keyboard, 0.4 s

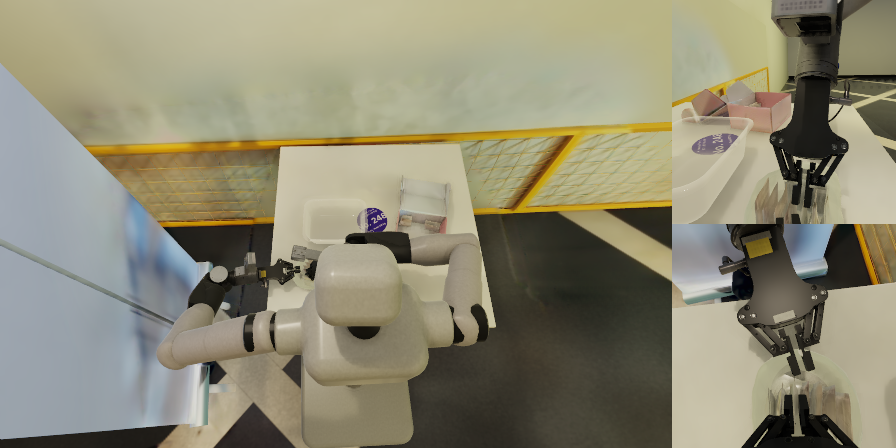R -123 1221 436, -58 81 8, 14 0 99, 5. L -163 1223 447, 97 17 18, 19 1 -98, 7. Camera 1290, -2 89 46, 100 2 0

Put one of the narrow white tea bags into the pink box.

R> a1 f5 w1 L> r1
